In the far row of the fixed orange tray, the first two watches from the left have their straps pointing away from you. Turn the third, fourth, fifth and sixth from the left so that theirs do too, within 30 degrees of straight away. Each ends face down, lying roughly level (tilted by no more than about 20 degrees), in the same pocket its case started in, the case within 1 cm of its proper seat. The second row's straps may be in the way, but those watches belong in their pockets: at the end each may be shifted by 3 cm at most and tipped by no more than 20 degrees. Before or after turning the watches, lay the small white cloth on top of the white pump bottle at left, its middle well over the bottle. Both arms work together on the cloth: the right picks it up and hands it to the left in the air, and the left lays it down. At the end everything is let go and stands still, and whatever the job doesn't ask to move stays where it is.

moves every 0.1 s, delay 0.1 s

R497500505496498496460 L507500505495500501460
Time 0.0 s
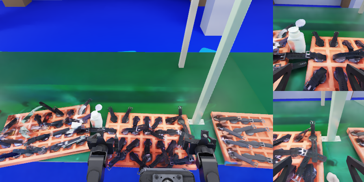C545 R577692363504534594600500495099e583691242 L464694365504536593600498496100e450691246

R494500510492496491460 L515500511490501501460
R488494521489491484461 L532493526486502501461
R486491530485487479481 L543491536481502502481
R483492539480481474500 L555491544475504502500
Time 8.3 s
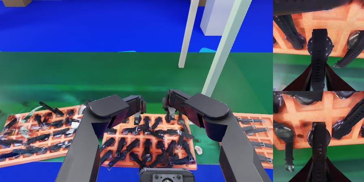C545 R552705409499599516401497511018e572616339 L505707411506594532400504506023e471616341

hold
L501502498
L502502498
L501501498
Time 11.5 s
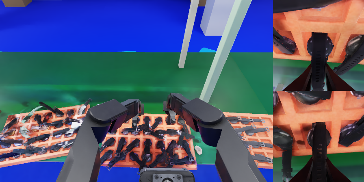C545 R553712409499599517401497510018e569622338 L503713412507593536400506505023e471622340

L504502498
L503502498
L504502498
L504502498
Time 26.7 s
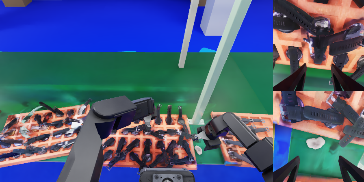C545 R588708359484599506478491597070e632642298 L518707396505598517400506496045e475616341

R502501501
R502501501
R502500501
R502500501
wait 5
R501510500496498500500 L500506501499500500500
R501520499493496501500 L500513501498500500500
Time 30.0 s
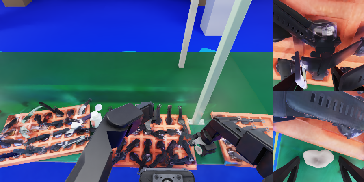C545 R588725358483598494472501596070e625637309 L519718397505599512400506496045e485625338

hold
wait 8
R499501499499500500460 L500499500499500500464
R499500499499500500460 L500499500499500500464
R501500500500500500475 L500500501501500500479
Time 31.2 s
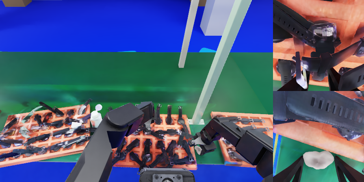C545 R587725358483598494471501596040e625637309 L519718397505599511400506496024e486625337

R503500500500500500491 L500500500500500500486
R503500499500500499491 L500500499499500499486
R503500500500500499491 L500500499500500500486
L500496499503498500490
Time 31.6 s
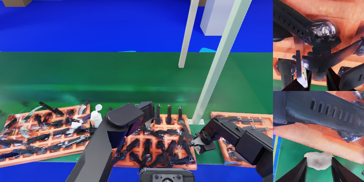C545 R587725358482598494471501596040e625637309 L519718397505599512400506496024e485625338

L502491498506495499490
R502500501 L506487496505491496490
L508484497505487495490
R503491502502500499490 L508485505507483494490
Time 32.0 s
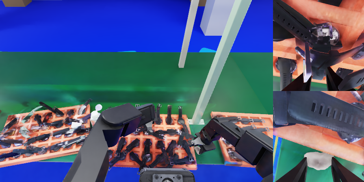C545 R587725358482598493471501596040e625637309 L519717396503598520401506485024e481624339

R504481503503501500490 L509488509507482492490
R504467503506501502490e521482489 L509493510504479491490
R502458505508500503490e524479487 L508498510501477490490
R492449507511501508490 L505496511500467486490
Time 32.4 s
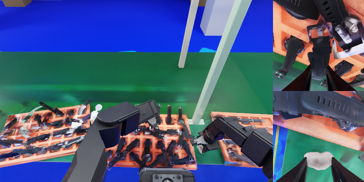C545 R592718357485599498473498596040e631634304 L521712401504595531412519456024e478626339

R477442511514505516490 L506489511498458481490
R467443507514507522490 L503485509495454476490
R460449499512509527490 L500485506493451475490
R455455495509509531490 L501490503492450474490
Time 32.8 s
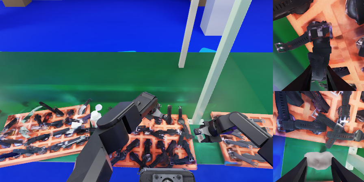C545 R581695363458588521493473596040e639631295 L525705405510594533465535413024e476633336

R452455496507508534490 L494496504492447475490
R449460498502507537490 L494502503493447476490
R448467496497505538490 L502501502494448477490
R454479498495503533490 L503498503494449477490
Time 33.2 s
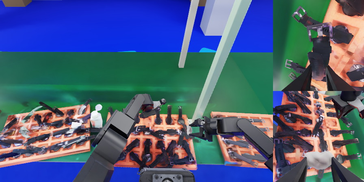C545 R562679363423555533521473594040e641636289 L518707408510594532550523417024e472648330

R458486498494500528490 L509495505495450476490
R473491502495501520490 L510495505496457478490
R486494504497502513490 L507497504495463481490
R494496503498501507490 L502498503495473486490
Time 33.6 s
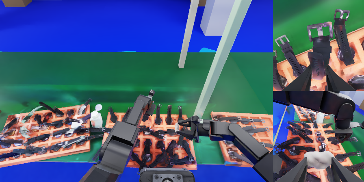C545 R549675363410531530527485595040e637643289 L519706410514593534595498469024e477657323

R497498502499501503490 L503499501496483490490
R499497502 L502500501498492495490
R498496500 L504500500499499497490
R498497500 L504498501
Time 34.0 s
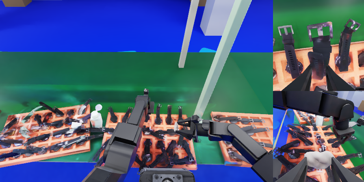C545 R549675363410530531528486595040e636644289 L518707410515593533598490483024e479657322

R498497500 L503497501
R498498500 L503497502
R498498499 L503496502
L503496502
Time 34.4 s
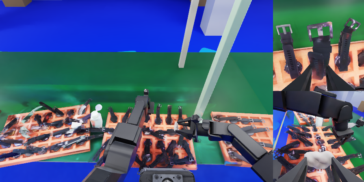C545 R549674363410529531528487595040e636644289 L519707410516593532598489483024e479657322

L502495502
L501496502
L500497502
L500498501
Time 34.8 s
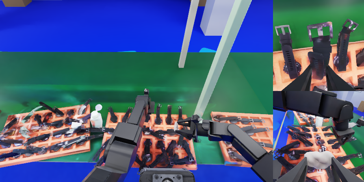C545 R549674363409529531528487595040e636645289 L519707410517593533598488483024e480657323

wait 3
L502501500
L504502500
L503505499
L502508498
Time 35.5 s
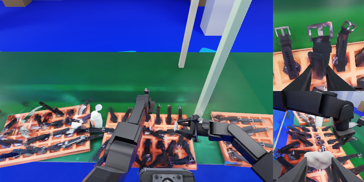C545 R549674363409529531528487595040e636645289 L520706410517593533598488482024e480657323

L499510497
L499511497
L499512497
L499513495e494498502
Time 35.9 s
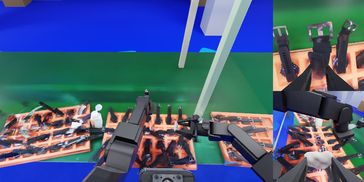C545 R549674363409529531528487595040e636645289 L520709410517593534598488483024e480657323

L499512495e493498502
L492513498501501505490
L488513498500499503490
L490511497498499503490
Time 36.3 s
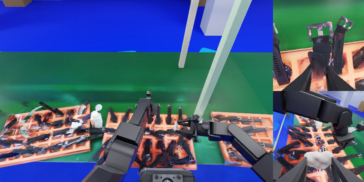C545 R549674363409529531528487595040e636645289 L523711409520592534597486482024e480656323

L492509497
L493509497
L494507497
L494507497
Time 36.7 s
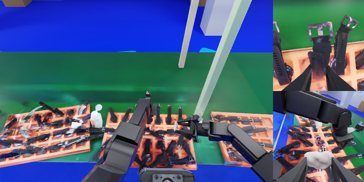C545 R549674363409529531528487595040e636645289 L523711409519592533598486483024e480656324

L494506498
L495505498
L497503499
hold
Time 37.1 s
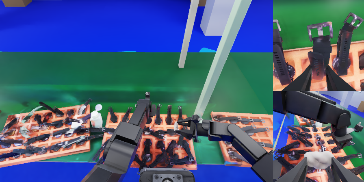C545 R549674363409529531528487595040e636645289 L522712409518593533598487483024e479656324

hold
hold
L497501499
L495501499
L495501499
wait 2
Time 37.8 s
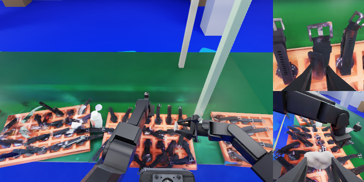C545 R549674363409529531528487595040e636645289 L520713409517593532598488484024e478656324

hold
hold
hold
hold
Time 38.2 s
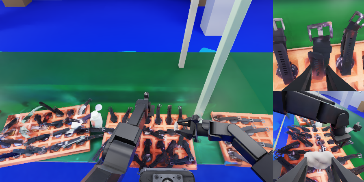C545 R549674363409529531528487595040e636645289 L520713409517593533598488484024e478656323

hold
L501500499500500500536
L501500500500500500536
L501500500501500500526
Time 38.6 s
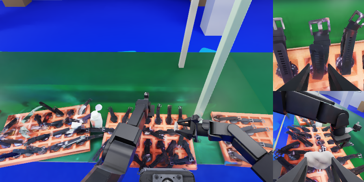C545 R549674363409529531528487595040e636645289 L520713409517593532598488484052e478657323

L501500500500500500507
hold
hold
hold
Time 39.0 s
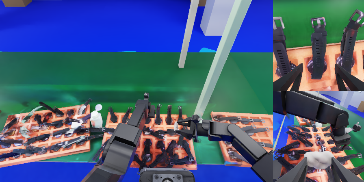C545 R549674363409529531528487595040e636645289 L520713408517593533598488484058e478658322

L501488497
L500478493
L494463487505500492500
L484454481506500486500
R490499501500499503490 L463453474508498472500e454542458
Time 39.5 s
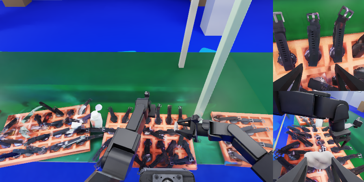C545 R549674363409529531528487595040e635646290 L519703400525592530596480482058e473666314

R480499502499498505490 L451451472509497462500e447539452
R462498503498497510490 L434455467507496461500
R452498505498496513490 L444456460502498453500
R445501506498496514490 L464462457494501452500e481520459
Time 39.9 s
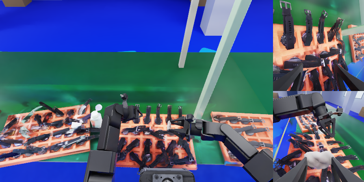C545 R535671363405515526525491596040e628651294 L501685386577556531563425481058e457680297

R444502507497496514490 L479469455487506452500e481513467
R448502508498497512490 L487481462486509463500
R452504509498497511490 L492488469487508469500
R466504508498498508490 L498491478491506478500e483502485
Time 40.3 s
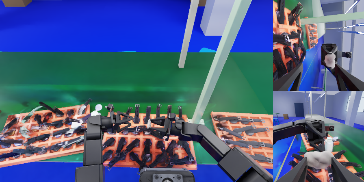C545 R512669364402493520520499598040e613660301 L497671369599500513501400495058e451685285

R478506509499499503490e476509509 L499502485493505489500e486501489
R493503509e489503504 L499501491496503494500
R502501511 L499504498
R504502507 L499503499
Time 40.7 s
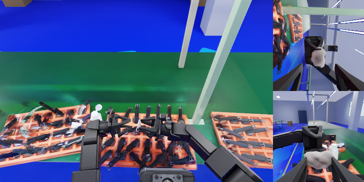C545 R505670364402489517517501598040e605663304 L497670365599491509491400501058e448685282

R504502506 L499503499
R504502506 L499503499
R504502506 L499503499
R503502505 L499502500
R502500504
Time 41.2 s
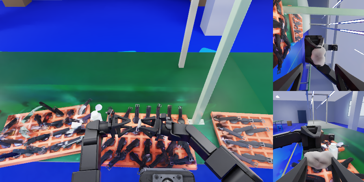C545 R506671365402490518518501598040e605663304 L497671365599491509491400501058e448686282

R501499503
R500498503
R500499502
hold
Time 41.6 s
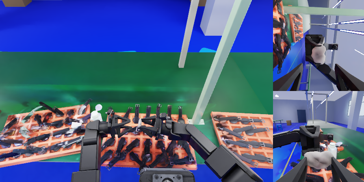C545 R506670366402490518518501598040e605663304 L497671365599491509491400502058e447686282

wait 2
L508499500
L517499499
L525498500e498499503
L530497500e496497505
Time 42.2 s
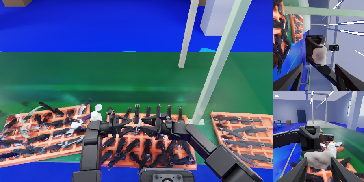C545 R506671366402490519519500598040e605663304 L500672366599491511491400503058e447685282

L524498498501502501500
L512496501
L508494501e489495506
L507494501e483493507
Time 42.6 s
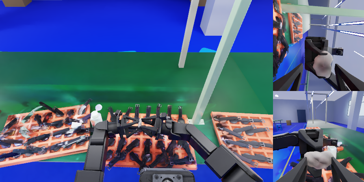C545 R506671366402490519519500598040e605663304 L509671366599488511488401504058e446685283

L501499499502502504500
L499495502
L502492502
L502491502
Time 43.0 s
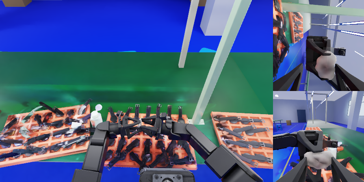C545 R506671366402490519519500598040e605663304 L509673365599492510492400505058e443684284

L502491503
L502491503
L502493502
L501496500
hold
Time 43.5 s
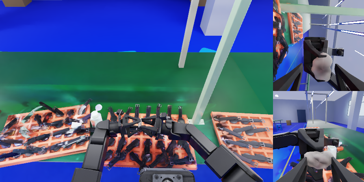C545 R506671366402490519519500598040e605663304 L509671365599492509492400503058e443683284

hold
hold
hold
L500500500500500500460
L500500500500500500460
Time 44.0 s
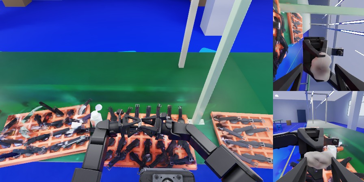C545 R506671366402490519519500598040e605663304 L509671365599492509492400503044e443683284

L500500500500500500469
L500501500500500500489
R500498499 L500501500500500499491
R500498499 L500502500500500500491
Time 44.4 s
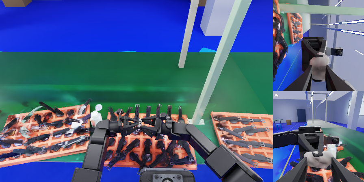C545 R506671366402491519519500598040e605663304 L509671365599492509491400502022e443683285

R499498499 L499502501499499500491
hold
hold
L499502500
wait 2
R500500499500500500538
R500500499500500500538
R499499499500500500527
R499499499500500500507
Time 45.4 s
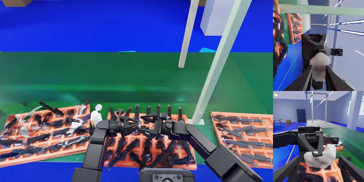C545 R506671366402491519519500598073e605663304 L509671366599492510492400502022e443683285

hold
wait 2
R509502497501501498500 L490501498
R518503495501502495500 L480502497
R537505491502505491500 L463504500501499504490
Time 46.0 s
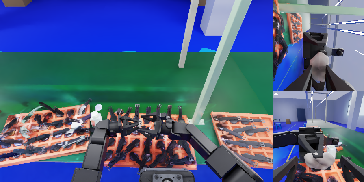C545 R507670366402493519519498598077e607662303 L508670365599491509491400502022e441683284

R548509487502506489500 L448508503502496509490e452483495
R549510482502505488500 L440508516506491523490e438470503
R545506484503506489500 L441512524509490539490
R531501486502504493500 L446496534514490543490
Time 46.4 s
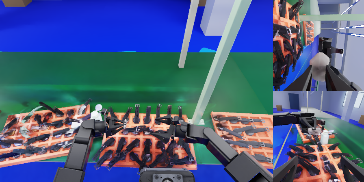C545 R528673362405510530528489595077e622658294 L484679371595522520523403498022e423673285

R522504487501502494500 L448488540518490547490
R509503492 L451495536512494546490
R502503495 L451504533505496544490
R501505497 L455510533499498542490
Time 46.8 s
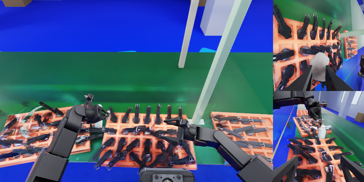C545 R532672359406514531529486595077e628656289 L463679387558571539580442488022e410657296

R501505498 L455517531494498539490
R501505498 L458519527492497534490
R501505498 L461518522491496528490
R501504498 L473513517494498520490
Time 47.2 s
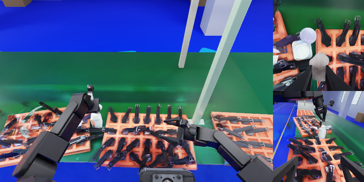C545 R532673359406514531529486595077e628656289 L446685398513593534599489493022e410645308

R501503499 L485509512496499513490e506481519
R501502500 L494504506497499506490e503487511
L496499503
L497497503
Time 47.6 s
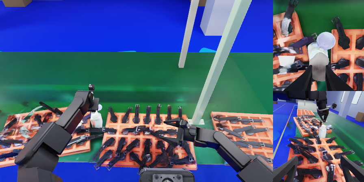C545 R533673359406515531529487595077e628656288 L443688400502595531600500493022e411639314

L498497503
L498497503
L498496503
L500496502
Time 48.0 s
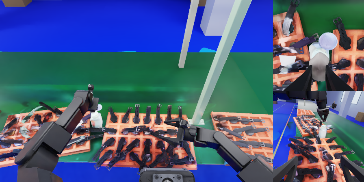C545 R533673359406515531529487595077e628656288 L442688401502595531600500494022e411639314

L500498501
hold
hold
L501507500
L501515500
